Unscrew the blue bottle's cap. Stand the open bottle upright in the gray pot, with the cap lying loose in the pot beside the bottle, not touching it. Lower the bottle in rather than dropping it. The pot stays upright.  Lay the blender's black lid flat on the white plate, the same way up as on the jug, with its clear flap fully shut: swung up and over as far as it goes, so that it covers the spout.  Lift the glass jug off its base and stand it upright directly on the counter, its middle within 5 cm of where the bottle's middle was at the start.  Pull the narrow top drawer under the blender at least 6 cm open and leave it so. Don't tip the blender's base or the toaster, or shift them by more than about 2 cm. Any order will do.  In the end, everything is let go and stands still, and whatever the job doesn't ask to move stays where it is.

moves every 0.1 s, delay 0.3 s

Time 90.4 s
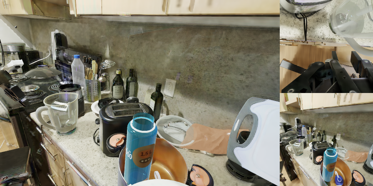C523 R375590387557582508575452454030e355469284

R484542508486465487500e512504547
R479542507487465488500e510505546
R476543506488466490500e509507544
R474542504488466491500e508508543
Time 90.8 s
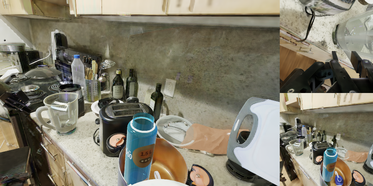C523 R375598390567571521574434490030e359469296

R472542502489468492500e506509540
R471541499490470494500e505510538
R469539497490472495500e504510535
R469536494491475496500e503510531
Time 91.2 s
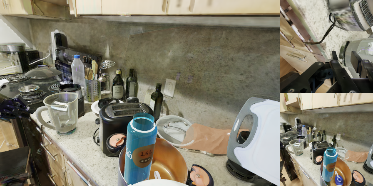C523 R369608394566565538562425522030e361470307

R471532493492478498500e502509526
R474528492493482498500e501508522
R480523491494486499500e501507517
R485518491495490500500e500505512
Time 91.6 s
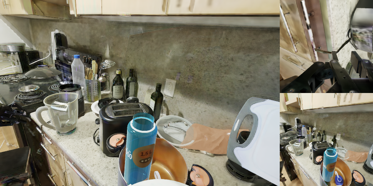C523 R362616396558564551548423543030e362473316

R490513491496494500500e500503508
R494510492497497501500
R495508492497498501500
R496507492498498501500
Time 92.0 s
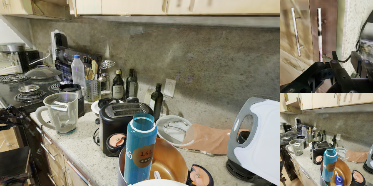C523 R357621395552565556540424552030e363475320

R496507492498498501500
R496507492
R497505494
R498503496
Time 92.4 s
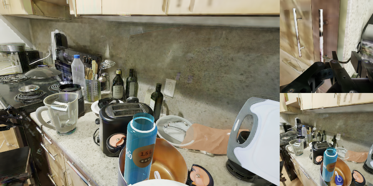C523 R356622395551565556539424553030e363475321

hold
hold
hold
hold
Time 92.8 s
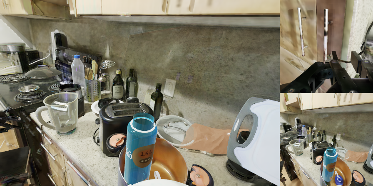C523 R356623393550567556539426555030e363475321

R502506503501500499500
R505512505502500498500
R511530511506501495500
R519546517509502492500
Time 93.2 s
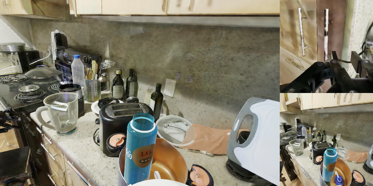C523 R355624393549567556539426554030e363475322

R521556521510502491500
R520562524509502492500
R518556525506503494500
R518547525504503495500
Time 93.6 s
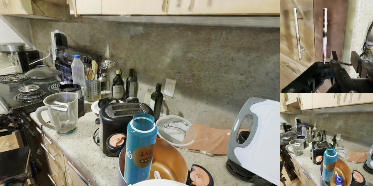C523 R358629395551561561535420549030e364480330

R518536527502502496500
R520527528502501497500
R518519525502501497500
R516514521502501497500
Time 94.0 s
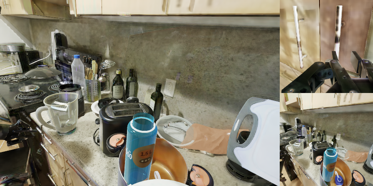C523 R363644400554555563532417545030e365494348

R512509514
R508505510
R507502507
R506501506
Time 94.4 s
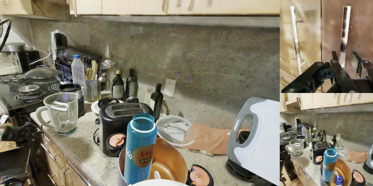C523 R367649406554554564532416544030e367500353

R506500505501501498470
R506500505501501498470
R506500504501501498473
R505501503500501498482
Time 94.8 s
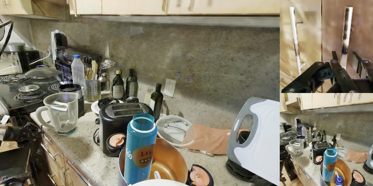C523 R368650407555554564532416544028e367501354

R504500502500501499488
R504500502500501499488
R504500502500501499488
R504500502
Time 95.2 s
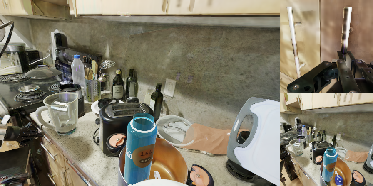C523 R368650407555553564531415543011e367501354

R504500502
R504500502
R504500502
R500501496498501500490
R495501491497501501490
R488501480494501503490
R480501469491501505490
R472501459488501507490
R466502451485500509490
R463502447484499511490
R463502447483499511490
R468502454485499510490
R473502461487499509490
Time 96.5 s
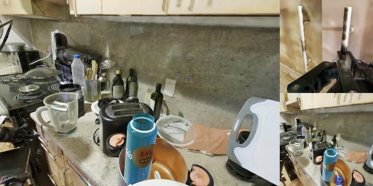C523 R364650401555558560534419547011e367499353

R480502471490499507490
R485502478492499506490
R488502482493499505490
R489502484493499505490
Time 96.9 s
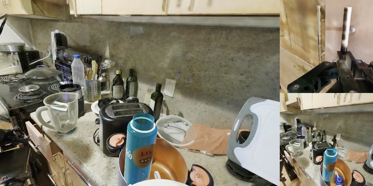C523 R357650392551566555539425553011e366496350

R489502484493499504490
R489502484493499504490
R489502484494499504490
R489502484494499504490
